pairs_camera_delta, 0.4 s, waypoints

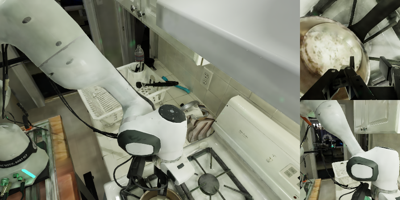R 42 314 599, -4 83 56, 17 -54 82, 42. Camera 712, 0 -72 -69

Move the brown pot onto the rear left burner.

position x=+6 y=+4 z=+2 rotation rx=-0.2 ry=+0.2 rz=-0.3 grip=+1
